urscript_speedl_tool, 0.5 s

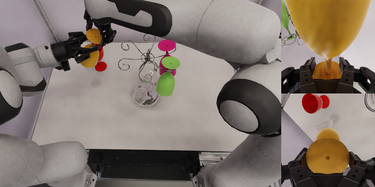R -178 539 568, -42 91 4, 67 33 -67, 72. L -193 568 566, 95 -5 32, -33 -19 93, 47. Camera 947, 0 87 50, 100 1 0

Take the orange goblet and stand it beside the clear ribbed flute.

speedl(in_tool([0.000, -0.001, 0.001, 0.00, 0.00, 0.00]), a=5) # right
rq_move(157) # right
speedl(in_tool([0.000, 0.000, 0.000, 0.00, 0.00, 0.00]), a=5) # left
rq_move(115) # left
